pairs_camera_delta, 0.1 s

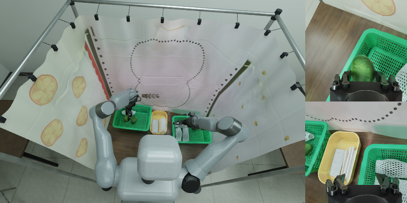R 216 194 1392, -41 18 90, 91 2 41, 78. L -227 149 1412, -22 73 65, -37 -68 63, 58. Camera 1468, 2 -52 -85

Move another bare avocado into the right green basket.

R: position x=-70 y=-11 z=-4 rotation rx=+0.0 ry=-9.4 rz=-0.1 grip=+1 | L: position x=+36 y=-7 z=-15 rotation rx=+1.2 ry=-6.8 rz=-15.1 grip=-5
